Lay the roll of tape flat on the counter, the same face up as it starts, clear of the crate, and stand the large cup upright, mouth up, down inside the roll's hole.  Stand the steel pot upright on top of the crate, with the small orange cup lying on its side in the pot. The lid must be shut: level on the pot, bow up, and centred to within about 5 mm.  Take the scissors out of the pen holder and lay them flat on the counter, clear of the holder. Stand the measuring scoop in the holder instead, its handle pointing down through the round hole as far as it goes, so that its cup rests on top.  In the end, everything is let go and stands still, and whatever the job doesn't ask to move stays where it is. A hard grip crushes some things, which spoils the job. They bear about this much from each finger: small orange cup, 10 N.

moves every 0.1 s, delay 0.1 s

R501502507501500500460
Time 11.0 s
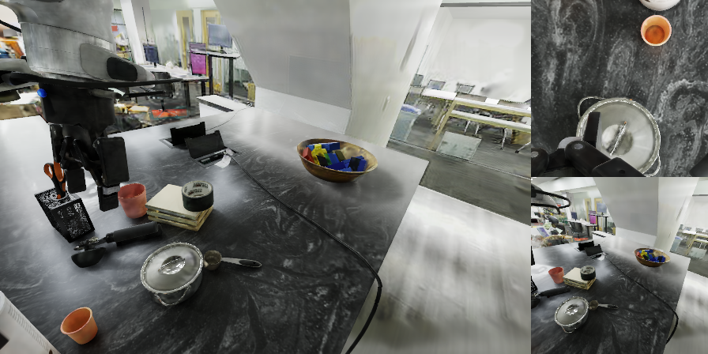C532 R438558314497597474414511550088e395483222

R502504514502500500460
R506511535504499500460
R508516553506499500460
R511521573508498500470
R513524586509498500479
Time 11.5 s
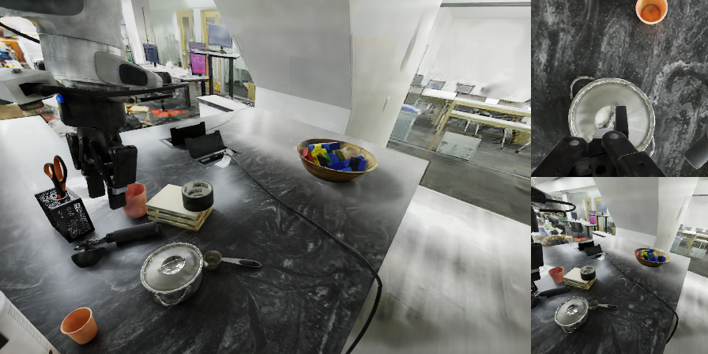C532 R440561322498598478413509549051e398483227

R514526594509499500488
R514526597509500501500
R515526597509500500500
R515525597509500500500
R515522589509500500500
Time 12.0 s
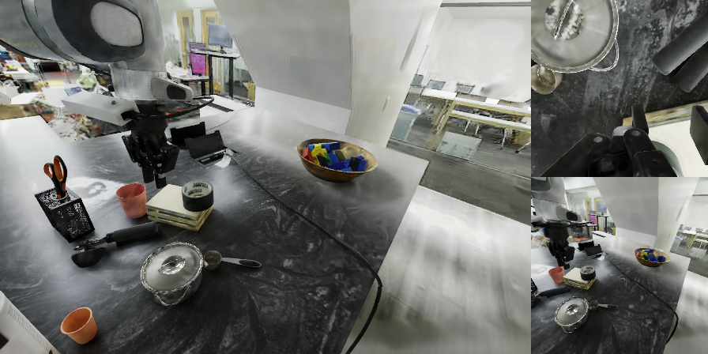C532 R445572353499600490411504546035e407488246

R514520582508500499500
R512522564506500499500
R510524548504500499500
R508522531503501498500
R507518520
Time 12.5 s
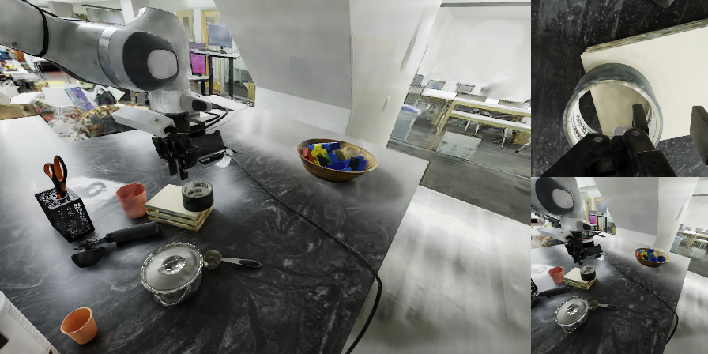C532 R448582376498600499411499545035e414496263

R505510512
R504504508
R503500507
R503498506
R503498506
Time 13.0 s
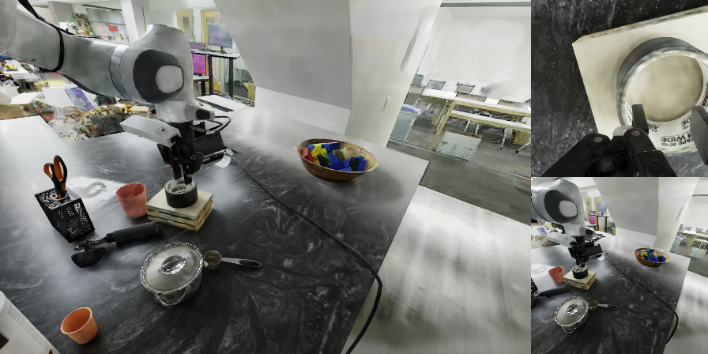C532 R449587379498600499411499545035e416498266

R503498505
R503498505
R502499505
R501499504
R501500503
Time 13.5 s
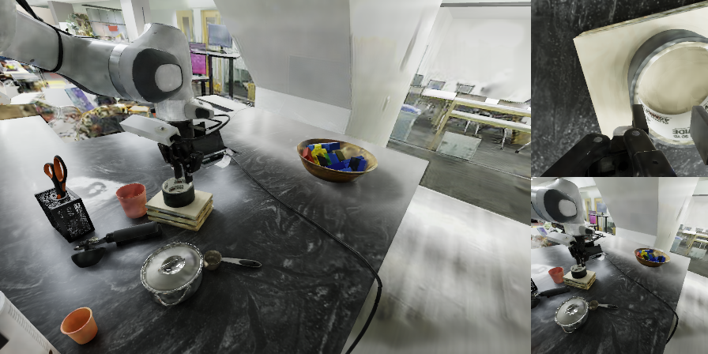C532 R449586379500600500411500546035e416498266

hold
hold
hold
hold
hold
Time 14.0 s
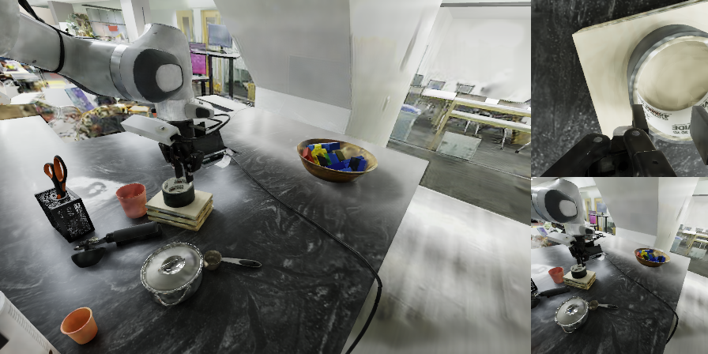C532 R449586380500600500411500546035e416499266

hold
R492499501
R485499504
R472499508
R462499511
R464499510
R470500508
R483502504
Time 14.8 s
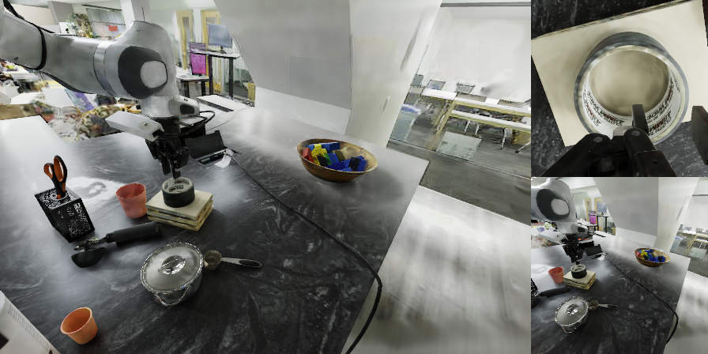C532 R438586384500600501411500546035e413499267

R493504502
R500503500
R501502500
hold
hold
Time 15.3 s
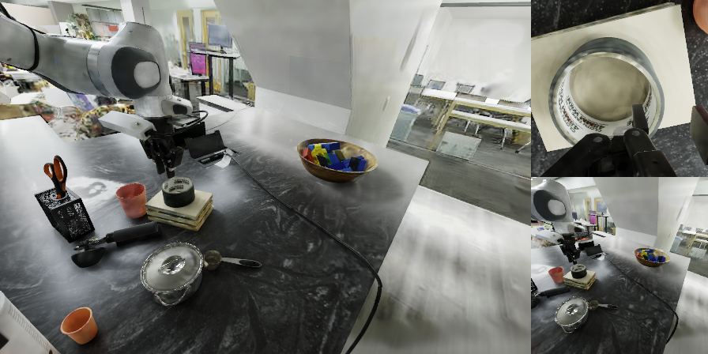C532 R435587385500600500411500546035e413499268

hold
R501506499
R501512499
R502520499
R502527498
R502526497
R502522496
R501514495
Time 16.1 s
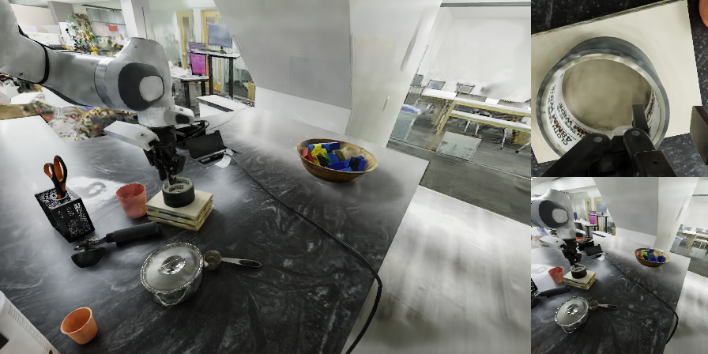C532 R435594386500600500411500546035e413501270

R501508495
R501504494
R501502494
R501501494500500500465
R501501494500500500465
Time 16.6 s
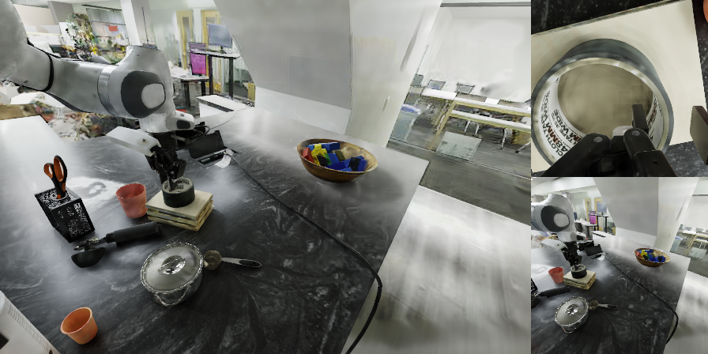C532 R435596386500600500411500546033e414502271

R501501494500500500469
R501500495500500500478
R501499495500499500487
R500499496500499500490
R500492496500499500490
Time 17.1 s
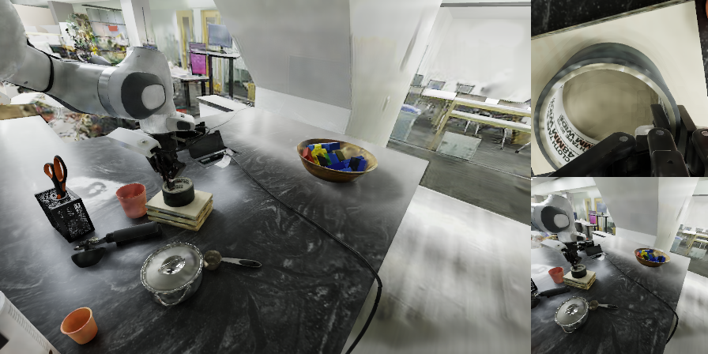C532 R436597385500600500411500546010e414501270

R501485497500499500490
R512479496
R522476494
R545479489
R563483485
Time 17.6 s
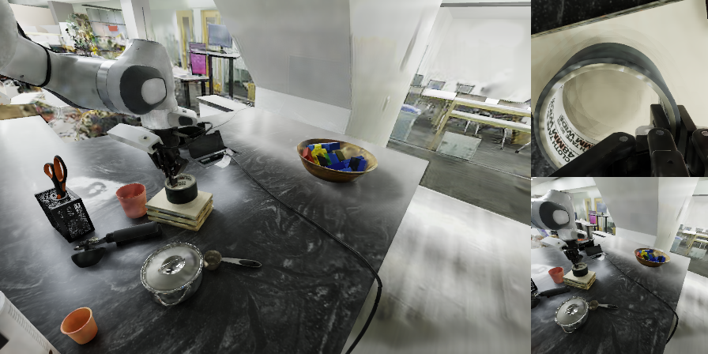C532 R440593384501600502412500547010e414500268

R576489483497499502490
R580493484497498503490
R570508489498498503490
R559523495498498504490
R542536500499498504490
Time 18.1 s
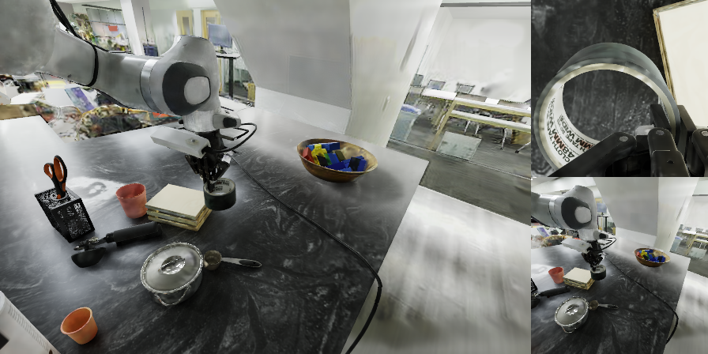C532 R470590375504600501412503548010e421501266

R531542506499498504490
R519541511501498504490
R512537513501498503490
R505529514502498503490
R502522513502498503490
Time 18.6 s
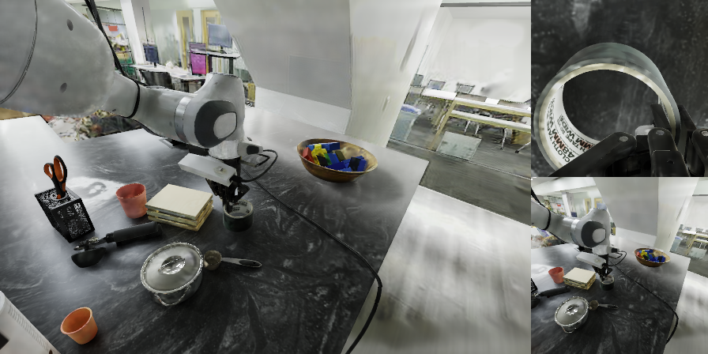C532 R481605372502600498412503547010e427506270

R500514512502498502490
R500508511502498502490
R500504510501498502490
R499502509501498502490
R499501509501498502490
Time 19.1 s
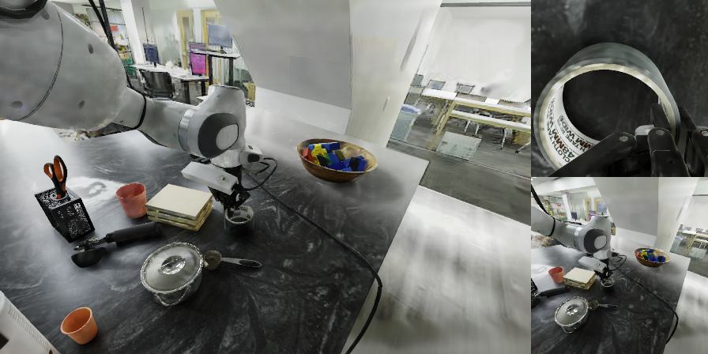C532 R481610373502600499412502547010e428508272

R499501509501498502490
R499501509501498502490
R499501509
R500501507
R500501505
R499500502
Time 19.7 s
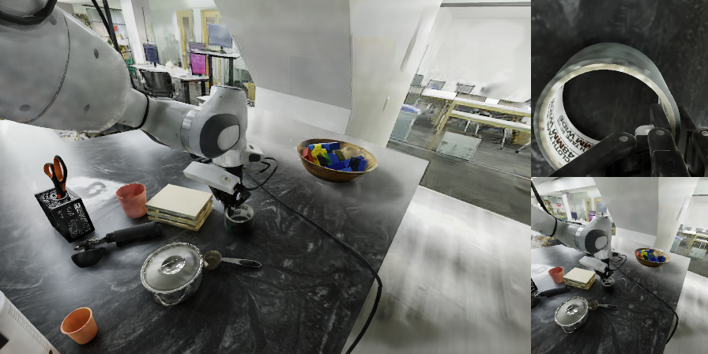C532 R482610375501600500411501546010e429509272

hold
R498499498
R498499497
R499499496
R499499497
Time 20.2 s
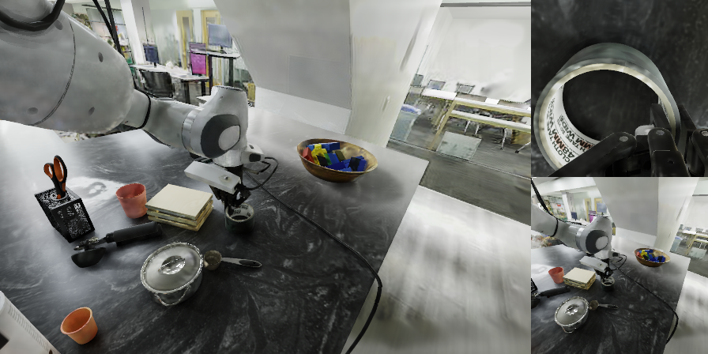C532 R481611376500600500411500545010e429510273

R500499497
R500499498
R500499498
hold
hold
R499499499500500500520
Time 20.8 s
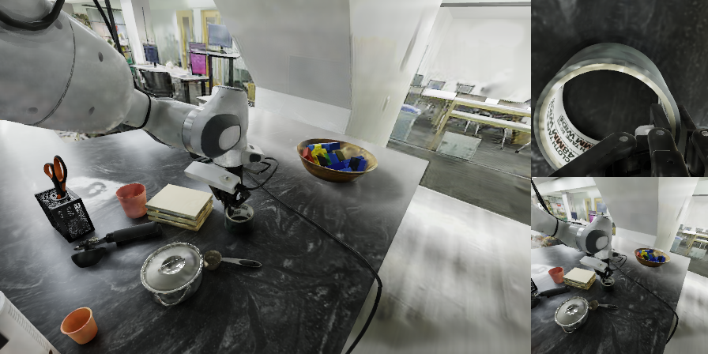C532 R481611375500600500411500545010e429510273

R499498499500500500520
R499498499500500500519
R500499499500501500510
R500491499
R500484499
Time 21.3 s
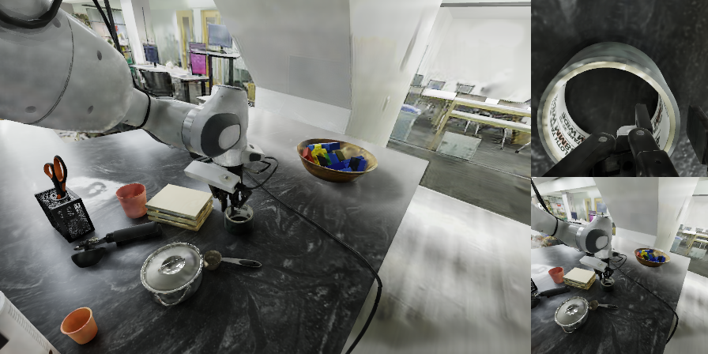C532 R481610375500600500411500545030e429510273

R493471500500502500540
R487460500500504500540
R465463501500510500540
R446470501500516500540
R425479500500522500537
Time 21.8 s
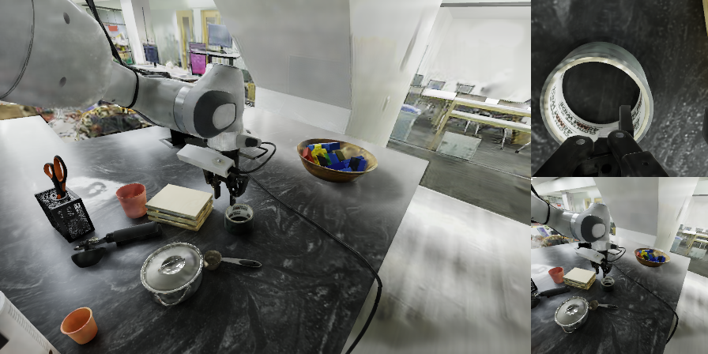C532 R476599376500600500413500550055e425506270

R412485497500526499528
R406487493499528499519
R406487492500529499510
R410487492501529499500
R415487493501528499500
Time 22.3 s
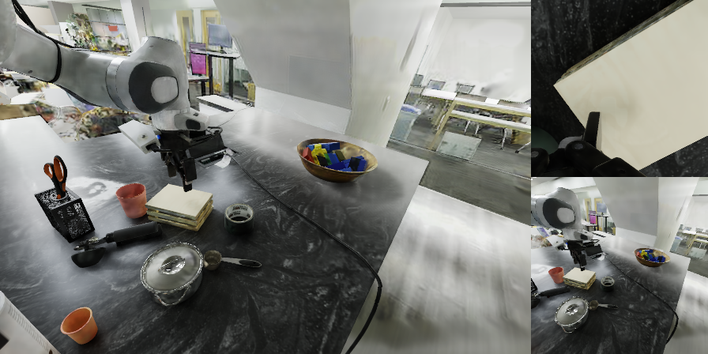C532 R443591378499600499432501574088e413498266

R426489494501525499500
R435491495501523499500
R451502495501518499500
R463512495501515499500
R480520496501510499500
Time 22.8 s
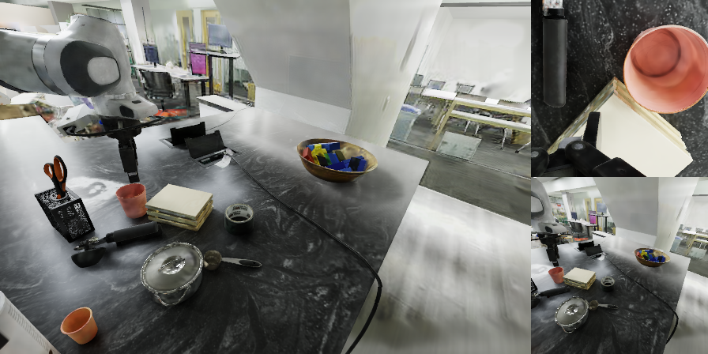C532 R415586378499600499455501589088e405494261

R492524498501507499500
R499521501502504499500
R501517503503503499500
R502512505503502499500
R502509506503502499500
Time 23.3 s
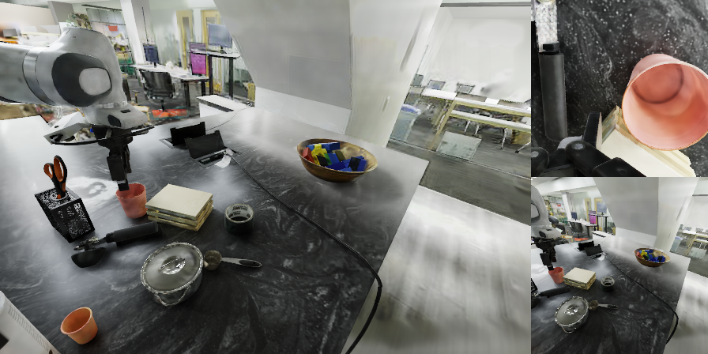C532 R411591376499600497460502592088e403493261

R502507506503502499500
R502507506503502499500
R502507506503502499500
R502506504
R502505503
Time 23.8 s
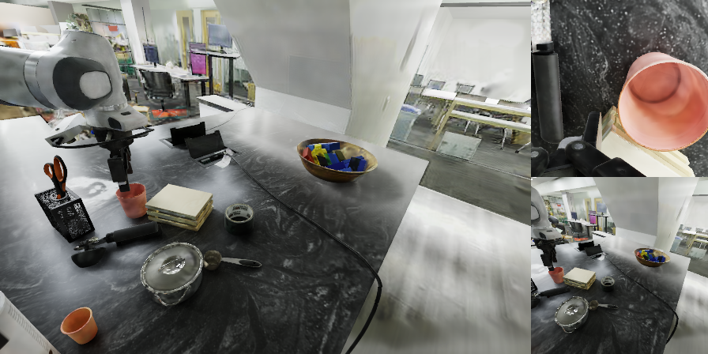C532 R411593377499600499461500592088e404493261

R501503502
hold
hold
hold
hold
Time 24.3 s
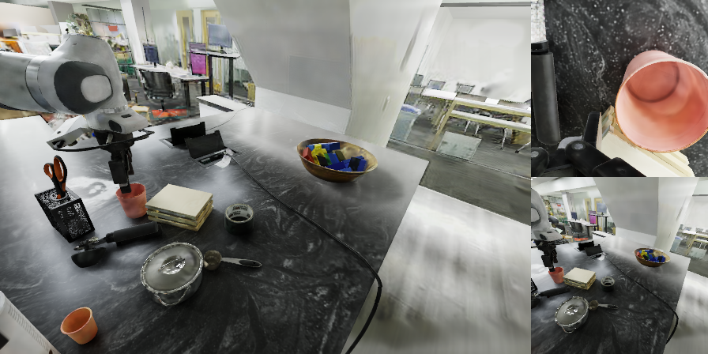C532 R411594377500600500462500592088e404494262

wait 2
R500505501
R500511501
R500520501
R500526501
R500525501
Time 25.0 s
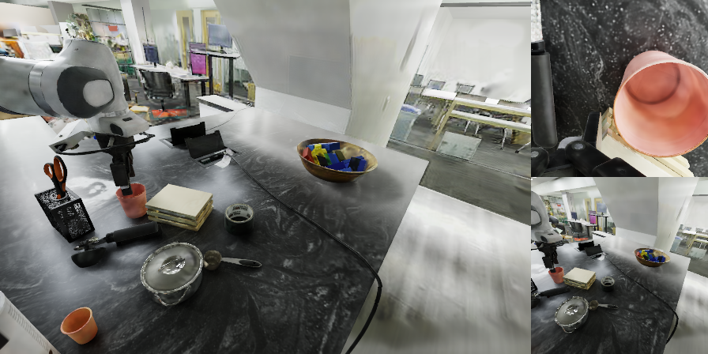C532 R411597378500600500462500592088e404494262

R500521501
R500513500
R500507500
R500503499
hold
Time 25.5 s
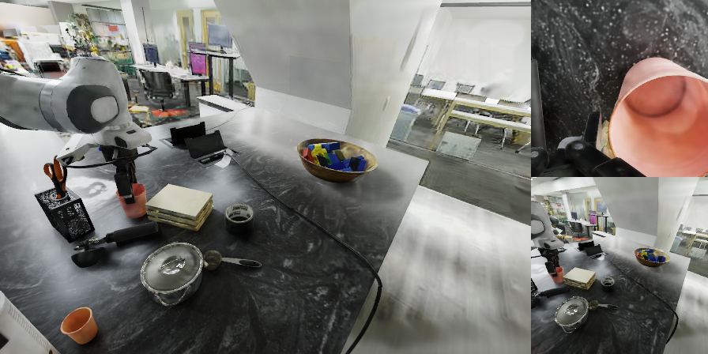C532 R411603378500600500462500592088e405496265

R500500499500500500460
R500500499500500500460
R500500499500500500460
R500500499500500500460
R500500499499500500460
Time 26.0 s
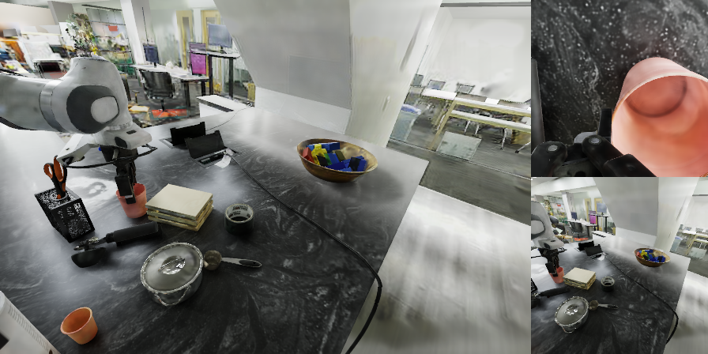C532 R411603378500600500462500592074e405496265

R500500499499500500460
R500492499499500500460
R500485499
R502464501
R503444502
R514436500
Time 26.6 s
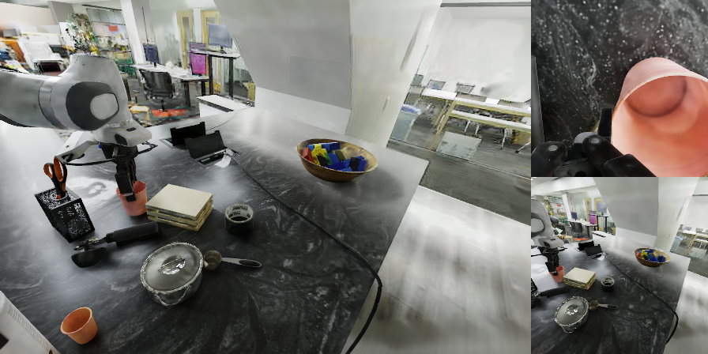C532 R411600379500600501462499592074e405496264

R524438498
R548456494
R567473491498498501490
R582485489498497502490
R587491488498497502490
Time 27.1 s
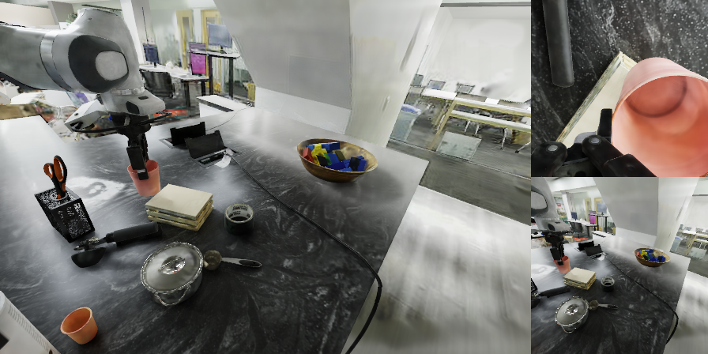C532 R427583379502600502463499593074e407494261

R586492489498497503490
R584493490498497504490
R582494492498497504490
R581494492498497504490
R575497496498497504490
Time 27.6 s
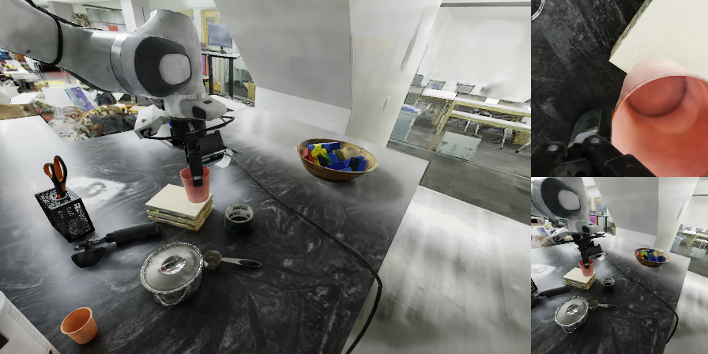C532 R463581372504600501464500593074e416496262

R568499499499497505490
R554504503499497505490
R542508506499497504490
R524512508499497504490
R509514508499497504490
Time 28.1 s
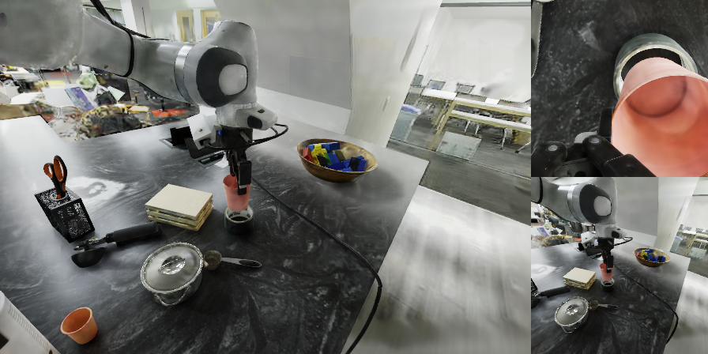C532 R489583369504600500464501593074e425502266

R500510507499497504490
R496505506500497504490
R496499506501497503490
R496496505501497503490
R496495505501497503490
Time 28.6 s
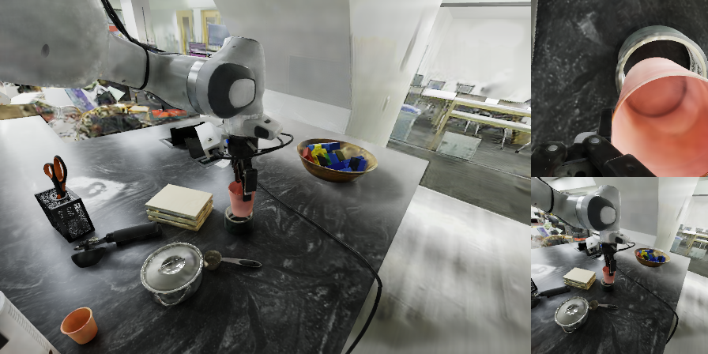C532 R491588370503600499464502593074e427505269

R496495505501497503490
R496495505501497503490
R497496504500497502490
R498498501
hold
hold
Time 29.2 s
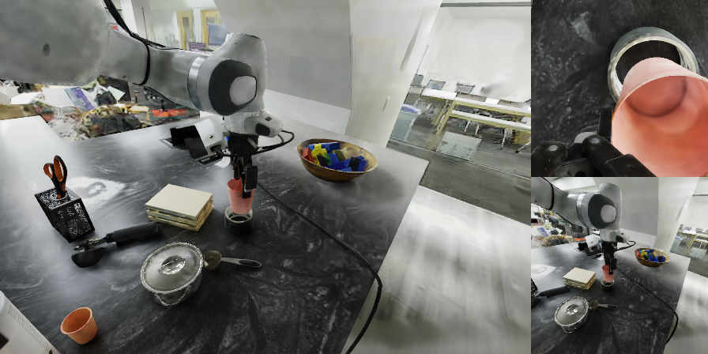C532 R490587371501600500461500592074e427506269

hold
hold
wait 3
R500506499
R500512499
R499523499
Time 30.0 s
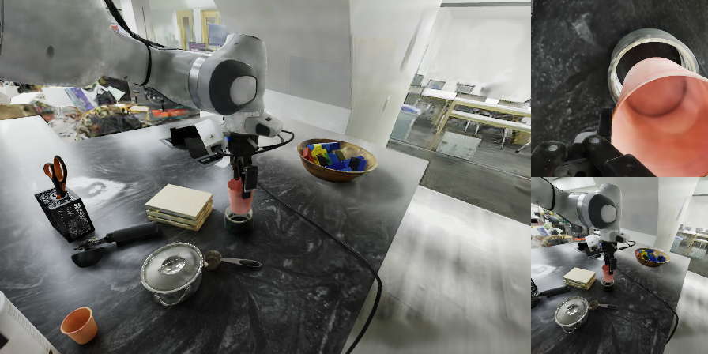C532 R490587371500600499461501592074e427506270

R499532499
R500535500
R500536501
R500529501
R500522501503501499490
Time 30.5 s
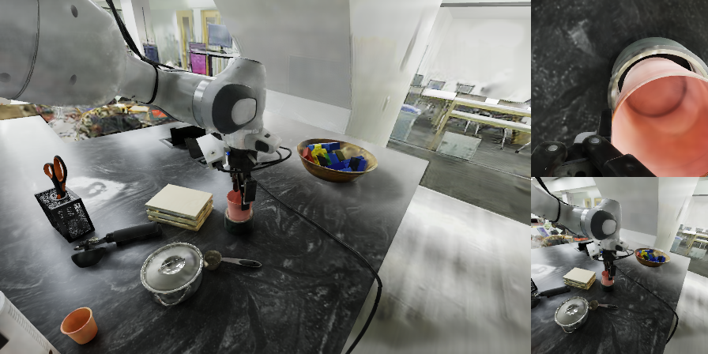C532 R490598371499600497461502592074e428508271

R500514501503501499490
R500508501503501499490
R500505501503500499490
R500504501503500499490
R500503501503500499514
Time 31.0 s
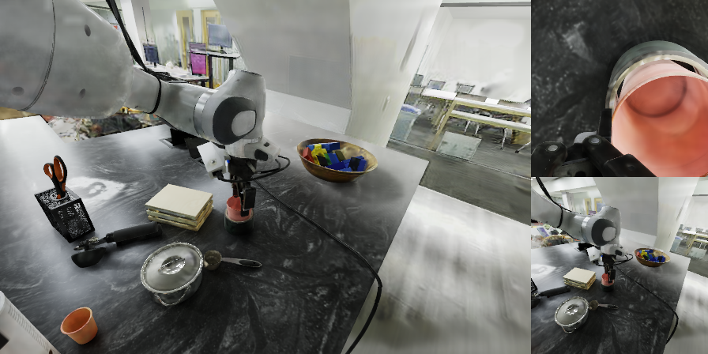C532 R490602370499600497461502592074e429509272

R500503501503500498514
R500503501503500498514
R500502499502500499508
R499499497
R498497497
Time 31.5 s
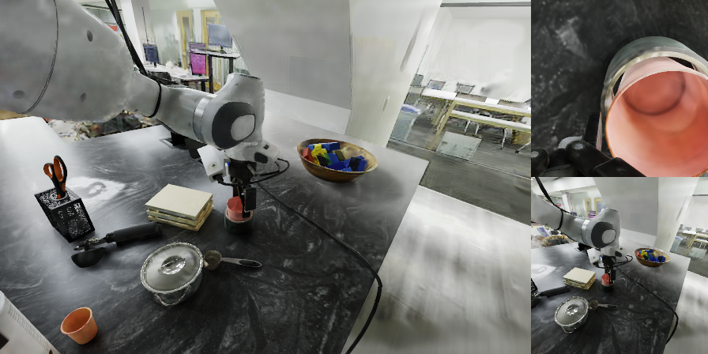C532 R490604371500600499461501592088e429509272

R499496497
R499497498
hold
hold
hold
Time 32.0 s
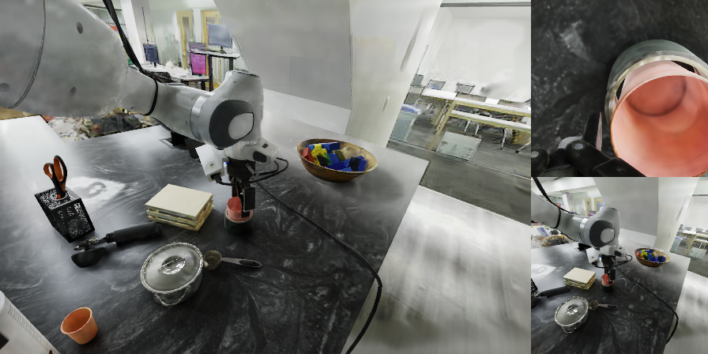C532 R490602370500600500461500592088e428507271

R501502501
R501501501
R501501502
R500501502
R500501502
R500501502
R500501502
R501501502
R501493501
R501485501
R497474495
R492464488499498500500
R478466466499495501460
R466472447498492501460
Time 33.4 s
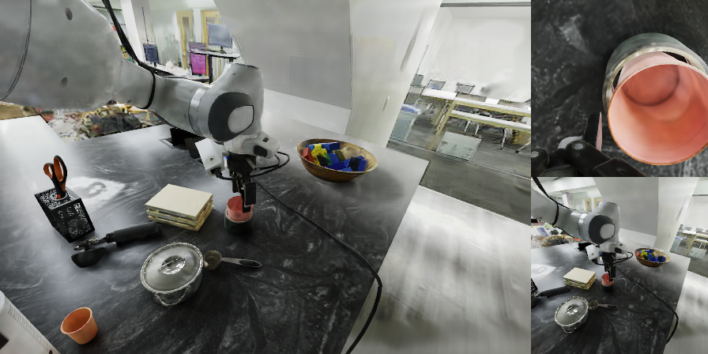C532 R490597371501600502460499592086e427505268

R453480426497490501460
R445484413498488501460
R443486408499487500463
R442486406500487499472
R447488413500489499482
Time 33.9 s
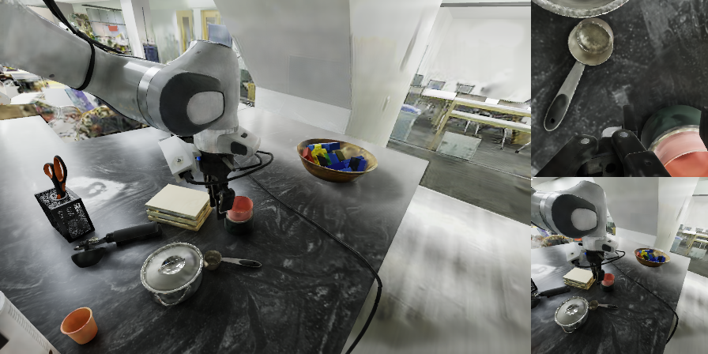C532 R475590350499600499448500585042e416492252

R451490420501490499491
R462500436501492499500
R471510450501494499500
R482517468501496499500
R489520481
